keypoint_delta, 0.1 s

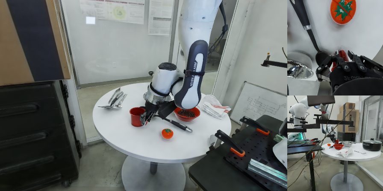R 25 462 610, -22 96 19, -63 1 -78, 38. Camera 506, 1 45 89, 100 -3 0

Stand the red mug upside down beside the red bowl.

R498502501471500473518499531
